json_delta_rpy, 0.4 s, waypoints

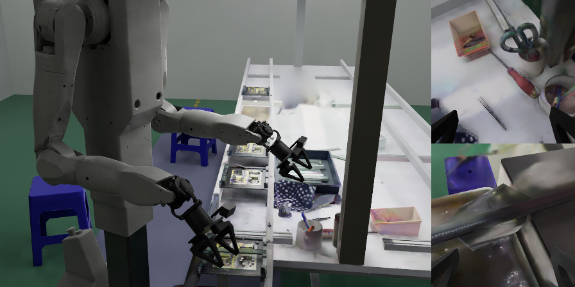R 592 -305 222, 77 -9 -64, 1 -99 15, 89. L 592 302 224, 78 12 -62, 1 -98 -18, 89. Base. Head 0 51. Camera 1079 -1257 921, -45 82 -34, 88 48 0

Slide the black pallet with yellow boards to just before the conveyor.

{"right": {"position": {"x": 0.2, "y": 0.0, "z": 0.2}}, "left": {"position": {"x": 0.2, "y": 0.0, "z": 0.2}, "grip": 1.00}, "base": {"forward": 8.3, "left": -1.9, "turn_left": -0.3}}
